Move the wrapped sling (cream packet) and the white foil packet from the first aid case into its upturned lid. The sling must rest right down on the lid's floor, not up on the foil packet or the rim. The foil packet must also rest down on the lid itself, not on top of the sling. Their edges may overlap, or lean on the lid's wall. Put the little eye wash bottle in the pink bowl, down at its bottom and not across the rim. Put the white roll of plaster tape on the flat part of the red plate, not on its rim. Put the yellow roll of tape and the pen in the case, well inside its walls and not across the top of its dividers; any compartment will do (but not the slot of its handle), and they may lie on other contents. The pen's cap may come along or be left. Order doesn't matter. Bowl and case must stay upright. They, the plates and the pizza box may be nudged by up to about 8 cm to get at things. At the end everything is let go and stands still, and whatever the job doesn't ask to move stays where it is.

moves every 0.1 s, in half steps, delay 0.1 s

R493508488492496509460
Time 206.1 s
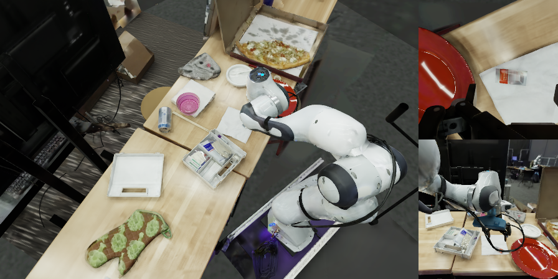C562 R554760417513598513422518440088e593653308

R486514476483494519460
R477526456469488534460
R471534441460484544460
R466538432456480551462
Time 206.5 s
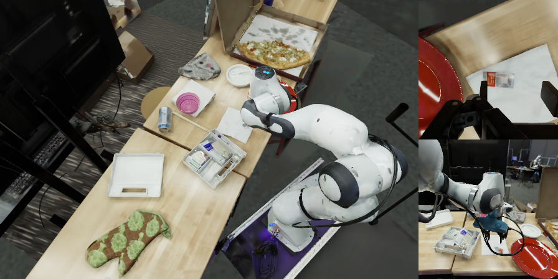C562 R551763412499600501423500436055e595653310

R462538430453478555472
R465532439459480549483
R469528451466482541493
R479516471478488526500
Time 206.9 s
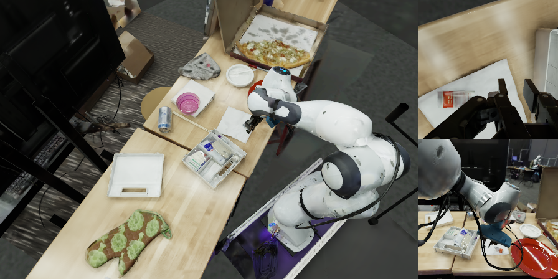C562 R546769402475594478433467433027e597653314

R484504488487492514500
R490496499495494507500
R490492503498496504500
R493490504
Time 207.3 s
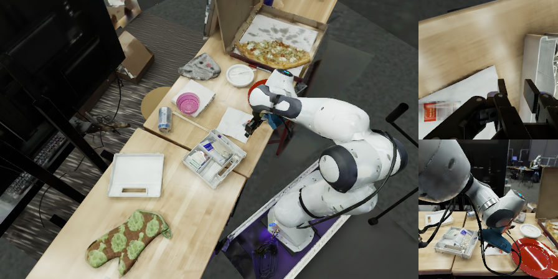C562 R545771400471592474437461433027e596653317

R495492503
R498494504
R499496503
hold
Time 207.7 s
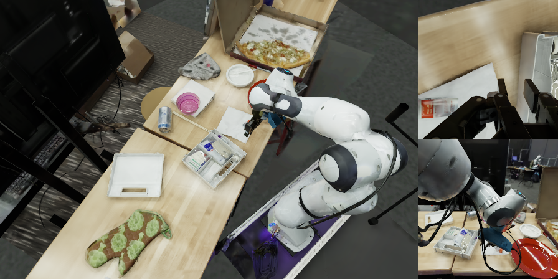C562 R544769401470591473438460433027e596653317

hold
hold
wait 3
R528522496496500509500
R557544490494500517500
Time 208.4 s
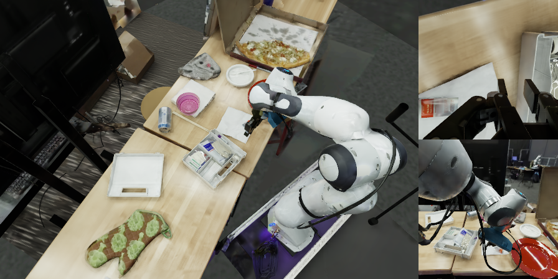C562 R544770401470591472438459433027e596653318

R549574485495502515500
R530594480496502509500
R473578444
R427558410
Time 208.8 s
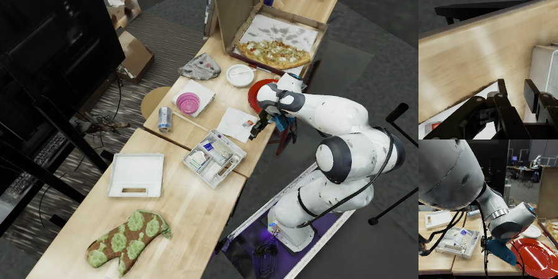C562 R550779398462587468441451436027e595653321

R402518390
R397482382505502497500
R419442404506506499500
R439416422508508502500
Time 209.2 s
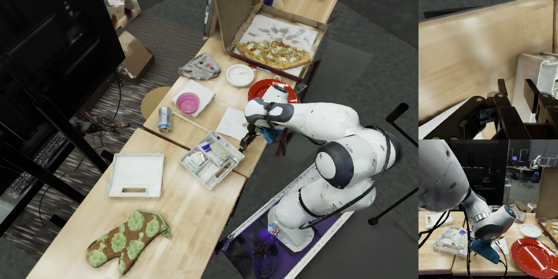C562 R535781383466587465443451434027e596654317

R452440428520518491500
R459472424529526479500
R478498439527522480500
R499510462522516485500
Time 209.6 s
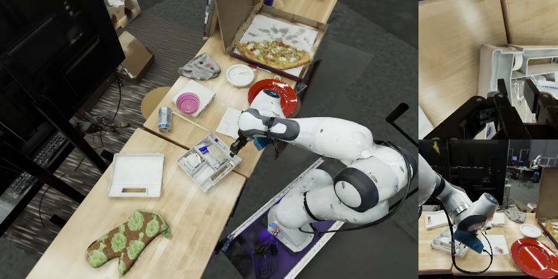C562 R526773375467590472438457435027e603655306

R515510487516512491500
R520508502511510496500
R517508506510508494500
R517508506509508495500
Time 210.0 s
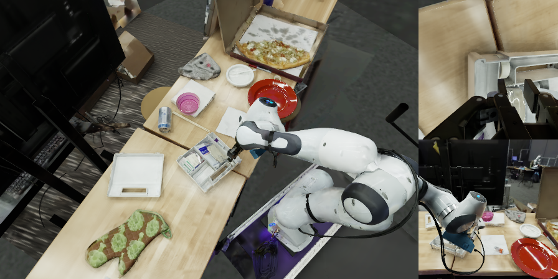C562 R525774371469592477434462435027e606657300

R514506504507506496500
R510502501505504497500
R507500500
hold
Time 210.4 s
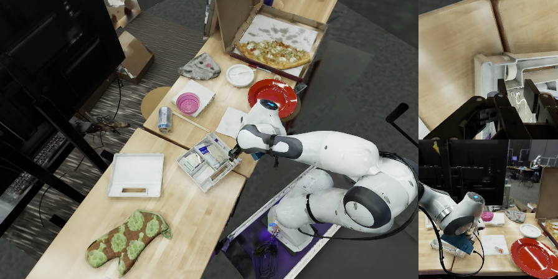C562 R526775372470594481432465436027e607657298

hold
hold
hold
hold
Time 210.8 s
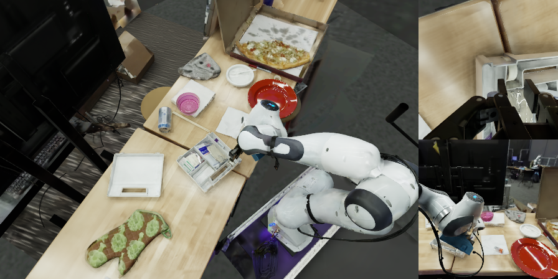C562 R527774372470594482431466436027e607658297

R496512500
R494520497
R493530495
R489534493
R487528494
R484518493
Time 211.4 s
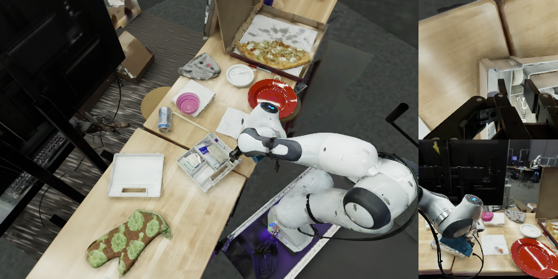C562 R528778371472594483430468436027e606657298

R483510494
R484504496
R484502496498498504500
R484502496498498504500
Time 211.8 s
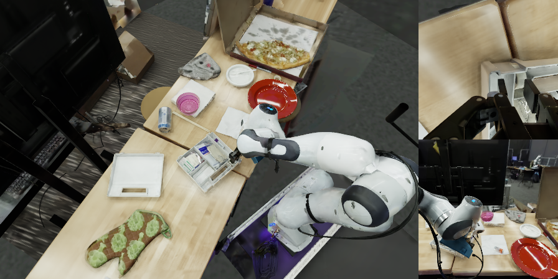C562 R528779371472594483430468436027e605657299

R486502496
R490502499
R494502501
R498500504
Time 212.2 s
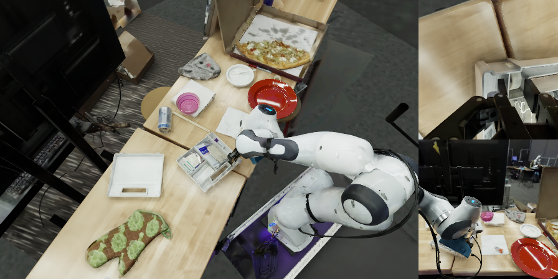C562 R526780370471594482431466436027e605656300

R498498504
R499496503
R499496503
hold
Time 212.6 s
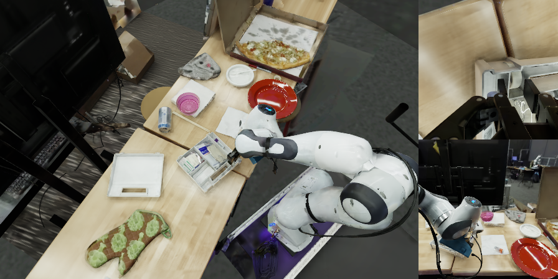C562 R525779371471594482431466435027e605656301

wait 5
R501504497
R501508497
R501512497
R502514499
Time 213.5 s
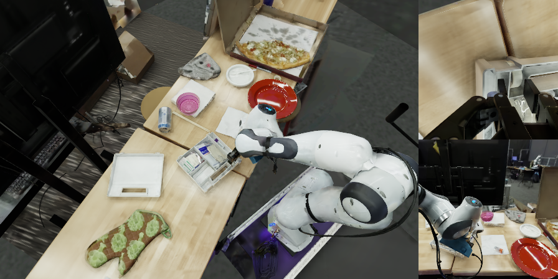C562 R526780371471594482431466436027e605656301

R500514500
R499514503
R500512500503500498500
R500512500507500496500
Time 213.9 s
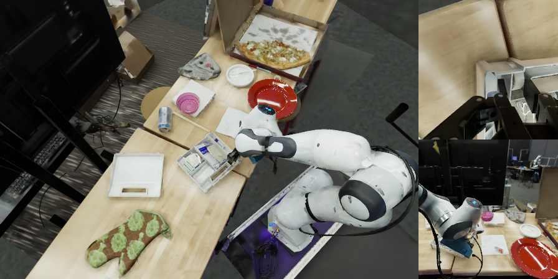C562 R526781371471594481432466436027e604656302

R503508501515500487500
R504506502522500478500
R508506502529502470500
R513506502532504468500
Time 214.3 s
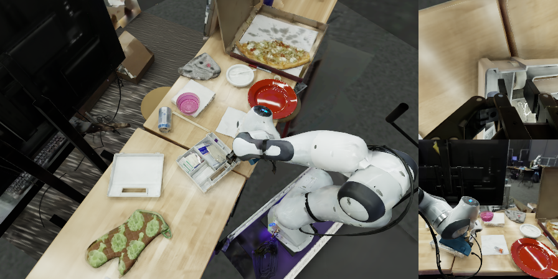C562 R525781371476596485431473433027e602656302

R513504502531506470493
R514502501531506473493
R517504502525506479495
R519502505522506485500
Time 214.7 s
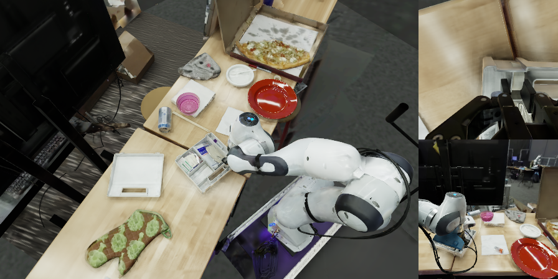C562 R524781371490599497429491430020e599656298

R524502509514504492500
R526502513510502497500
R529498518508500498500
R532494523509498495500
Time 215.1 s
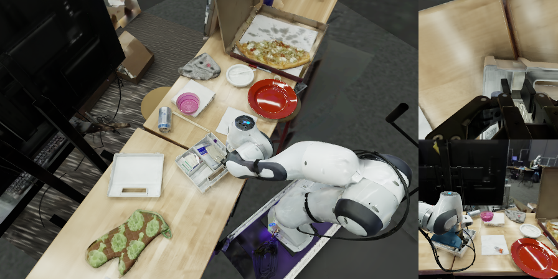C562 R524781371493600500429495429020e599656296

R534490527512494493500e498510464
R535486528516494491500e498510460
R534484527516494488500
R530486524518494487500
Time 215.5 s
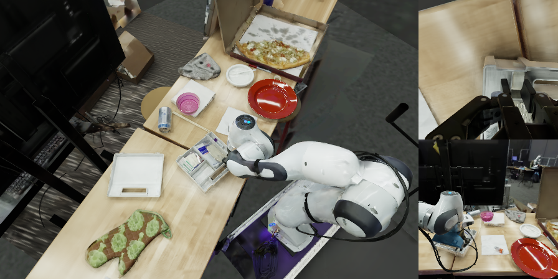C562 R525781373494600503431498428020e598656295

R528488521515496487500
R527490519514498488500
R526492517511500491500
R525492516509502492500
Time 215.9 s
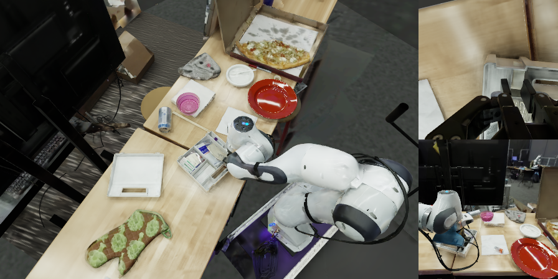C562 R526780374497600507434504425020e598656293

R524492514508502493480
R524494514508502493480
R523494512508502493483
R522494510508502493486
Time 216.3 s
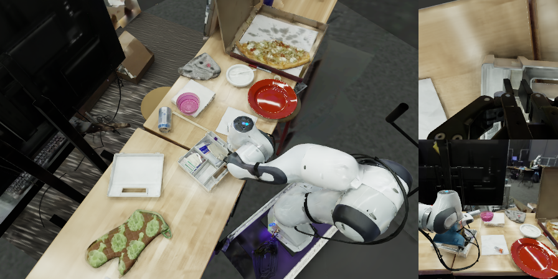C562 R527780375499600508434505425014e597657293

R517494506507502496486
R514494504505504497486
R510496501
R506496499
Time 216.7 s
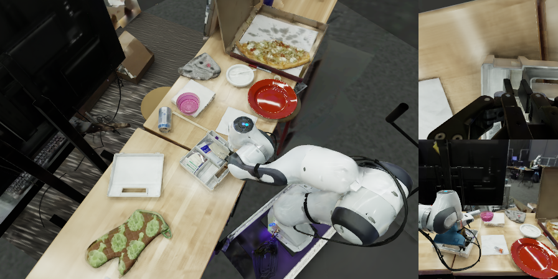C562 R529779376501599511434509425014e597657291

hold
hold
hold
hold
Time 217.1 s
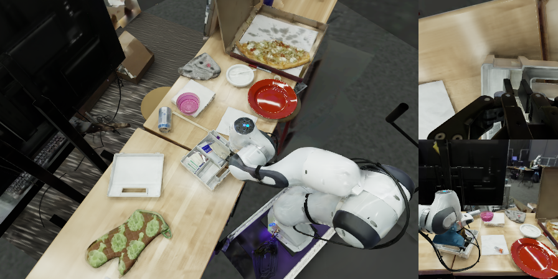C562 R530779376501599511433509426014e598658290

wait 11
R496500500508498493490
R496502500516498484490
R496500500524498477490
R497500499529500474490
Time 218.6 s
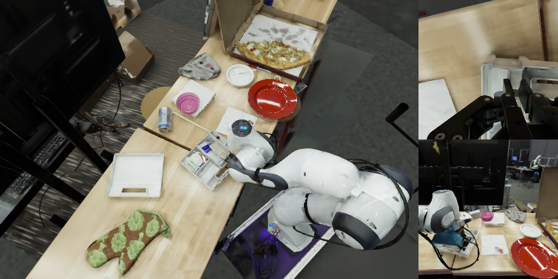C562 R530779376505599516434515426014e597658289

R500500500531500473490
R503500501531500473490
R504500500521502481490
R506504499514502488490
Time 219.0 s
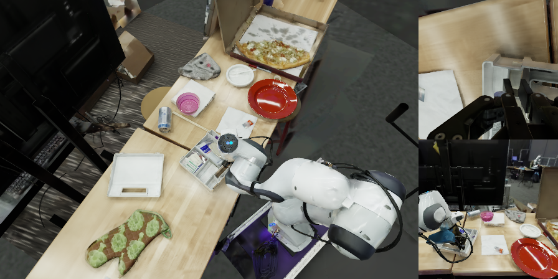C562 R528778376516594530438533429014e593659285

R509506499505504493488
R511506503501502495488
R511506503500502496488
R510506501
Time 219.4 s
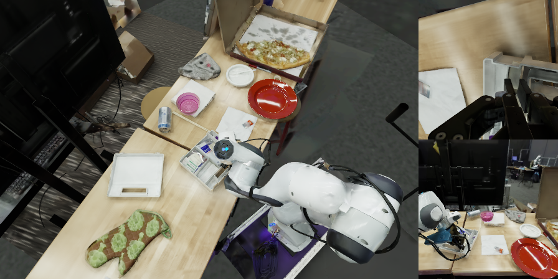C562 R528778376519592534439538431012e591659283

R509506499
R507506500
R507504500
R504504500
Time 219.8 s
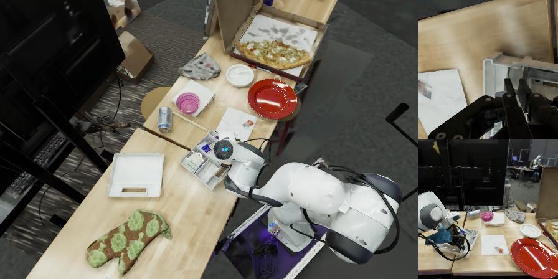C562 R529778376521592534439539431012e591659283

R502504499
hold
hold
hold
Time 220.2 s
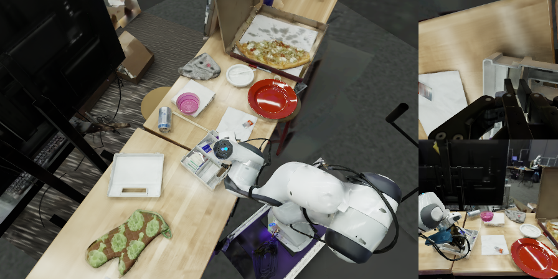C562 R529778376521592534439539431012e590659283

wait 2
R498478497
R498454497
R495426496
R494406497
R507410517501504506490
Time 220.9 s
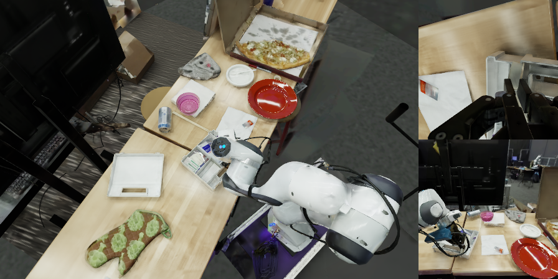C562 R530774377524591533438541433012e591660282

R521422536500510507490
R546450575498520508490
R566472610495530507490
R581488636495536507490
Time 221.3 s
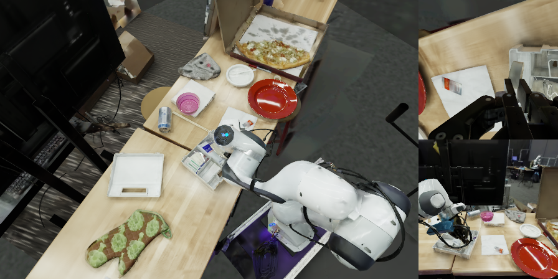C562 R537764385527591531430540441012e591660281

R580498648495538507490
R573504654493538508490
R566508658496540509490
R563508662496542509490
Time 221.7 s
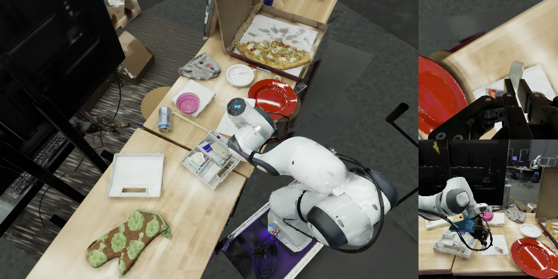C562 R551763403532592523420539455012e583657291

R563510665499542510490
R564510666499544510490
R564510666499544510490
R566510667498544508490
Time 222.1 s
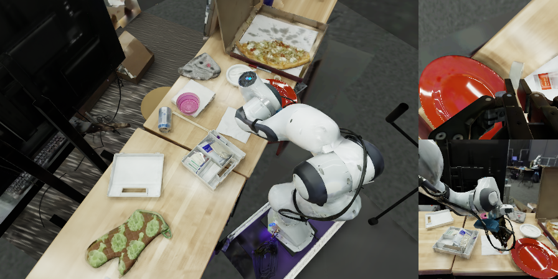C562 R565764425534593515410537475012e579653313

R568508666497546506490
R566510663497544506490
R565510661497544506490
R549530633498536504490
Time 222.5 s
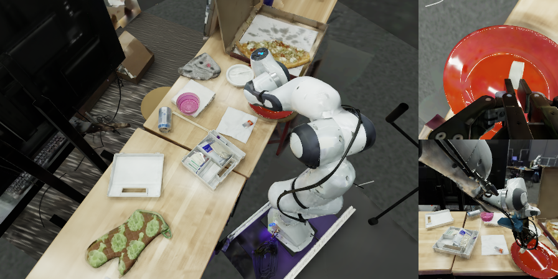C562 R578765447534594505406534497012e581656336

R533546610499528503490
R509564571499516503490
R494572542501506502490
R486556524
